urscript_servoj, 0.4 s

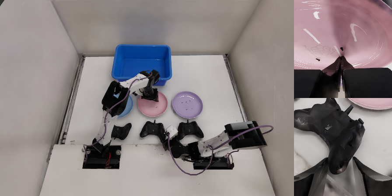R joints 97 77 10 34 52 27, 91 -42 37, 72 60 -35, 64 -77 1, 44. L joints -35 127 97 -56 7 -113, 337 2 19, -2 -14 -99, 98 -21 1, 2. Camera -175 39 967, 49 2 -87, 3 -100 -1
servoj([1.6907, 1.3402, 0.1659, 0.5933, 0.8998, 0.4672]) # right
rq_move(137) # right
servoj([-0.6128, 2.2128, 1.6888, -0.9858, 0.1279, -1.9654]) # left
rq_move(249) # left

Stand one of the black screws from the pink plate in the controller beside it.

rq_move(146) # right
servoj([-0.6146, 2.2089, 1.6938, -1.0092, 0.1269, -1.9670]) # left
rq_move(255) # left
